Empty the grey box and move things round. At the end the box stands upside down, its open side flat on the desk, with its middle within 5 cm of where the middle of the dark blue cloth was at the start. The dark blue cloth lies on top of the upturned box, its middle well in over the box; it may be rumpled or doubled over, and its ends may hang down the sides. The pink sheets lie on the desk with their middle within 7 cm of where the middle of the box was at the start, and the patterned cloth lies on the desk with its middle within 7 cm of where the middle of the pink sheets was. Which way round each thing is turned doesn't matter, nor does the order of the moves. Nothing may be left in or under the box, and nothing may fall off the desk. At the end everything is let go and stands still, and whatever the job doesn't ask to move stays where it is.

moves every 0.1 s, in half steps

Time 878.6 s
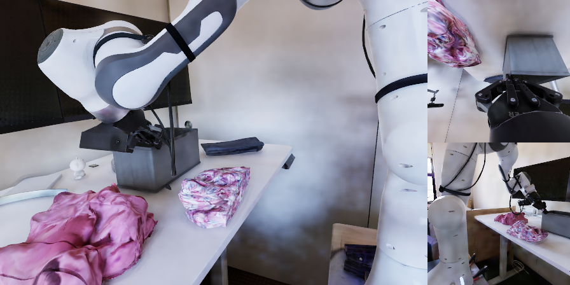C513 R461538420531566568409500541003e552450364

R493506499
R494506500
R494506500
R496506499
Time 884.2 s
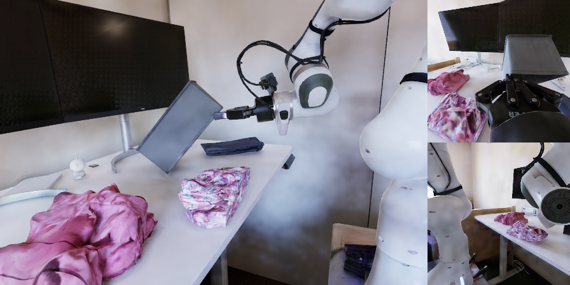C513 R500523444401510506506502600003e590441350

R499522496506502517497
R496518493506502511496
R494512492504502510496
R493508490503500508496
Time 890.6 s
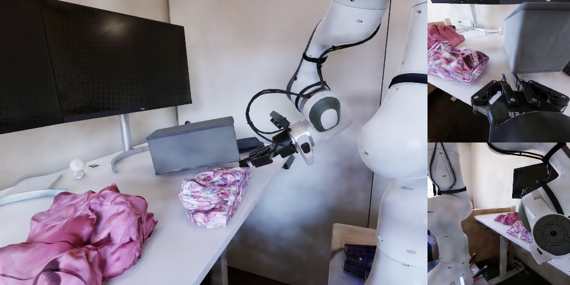C513 R520563443411545505506500600026e585442363

R569492490499502493500
R551484488
R542448483
R538416478
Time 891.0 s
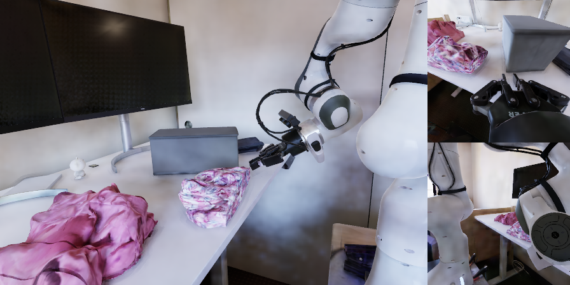C513 R527563444412547506506499600026e587442363

R528422477
R520438477
R510462476
R505482474
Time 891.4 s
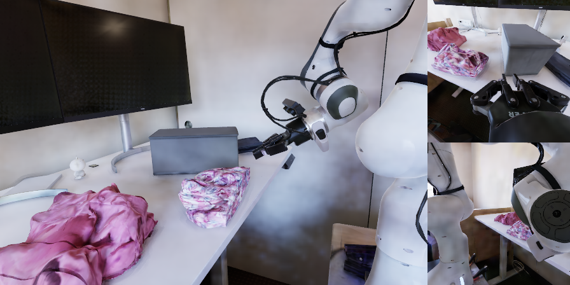C513 R530554444412547506506499600026e591441354

R504492476
R505494480
R506492483
R504492490
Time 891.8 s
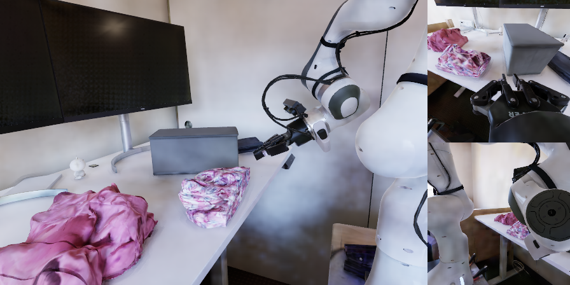C513 R531554442412547505506501600026e591441352

R504492496
R501496499
hold
R500504503
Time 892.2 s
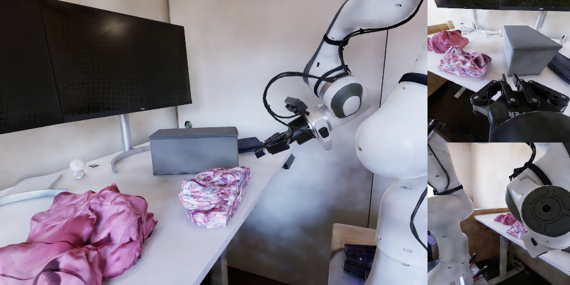C513 R531552441412546506507500600026e592441349

R501506504
R500506506
R500506506
R500506506
R500506506
R499506504
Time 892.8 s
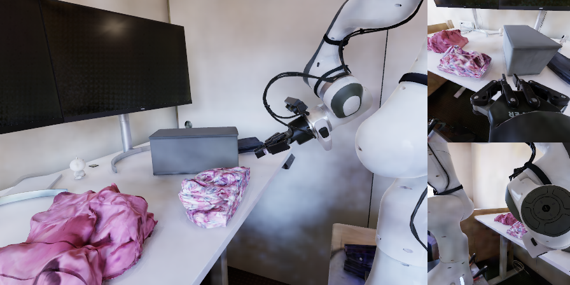C513 R531552441412547506507500600026e592441349

R497506503
R497504503
R497504503
R497502503
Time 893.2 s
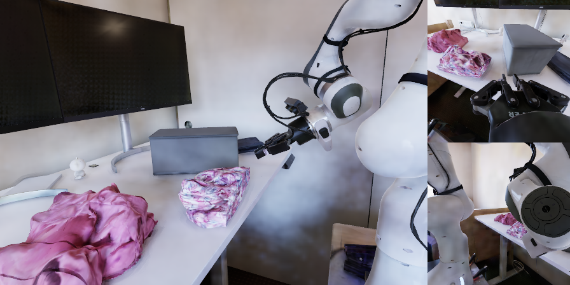C513 R531553441412547506507501600026e592441350

R497502503
R499500504
R499498504
hold
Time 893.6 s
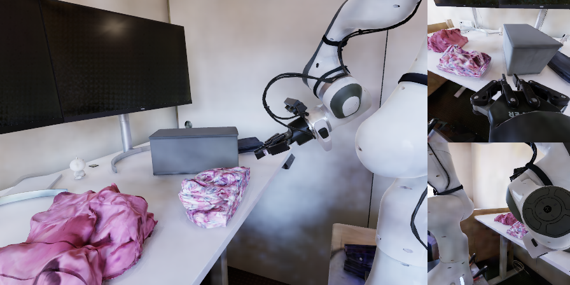C513 R531553441412547506507501600026e592441350

hold
hold
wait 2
R507494521508488494500
R515488545515476487500
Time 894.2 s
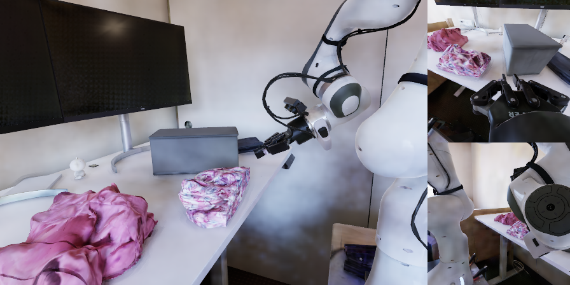C513 R531553442412548506506500600026e592441350

R522482566524464481500
R525478578525458480500
R526480579525454480500
R528482578524454481500
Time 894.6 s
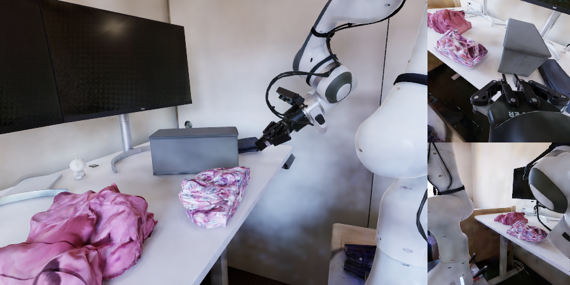C513 R535549453419559497485485598026e589441357

R529484576524452481500
R530484575524452481500
R532484576524452481500
R532484576522452483500
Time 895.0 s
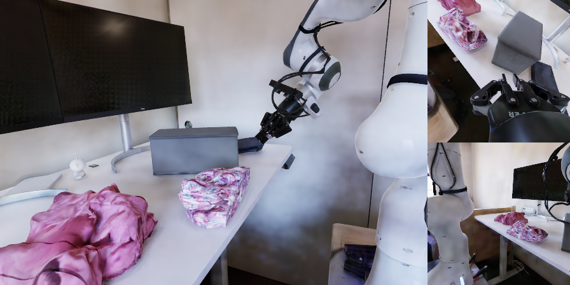C513 R538546465428569490463475589026e586443367

R529486576521452481500
R529488576522452480500
R528492578521452479500
R526492576521452479500
